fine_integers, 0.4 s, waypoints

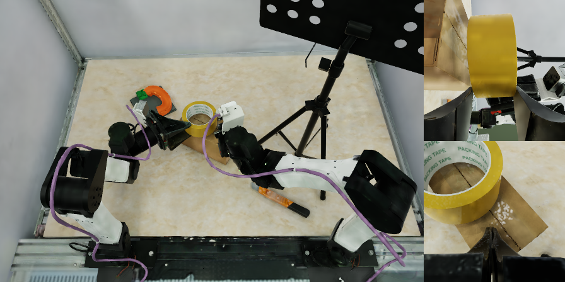R 316 17 136, 84 40 -36, 42 -91 -2, 0. L 324 121 159, 57 -82 -3, 1 -3 100, 45. Camera -158 16 950, 48 3 -87, 0 -100 -3
31558,1661,13628,-23428,-5072,-16024,0,32364,12074,15923,15515,4774,4751,4534

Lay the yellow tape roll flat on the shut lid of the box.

31346,1347,12863,-23721,-5266,-15834,0,32314,12071,15288,15525,4783,4672,0
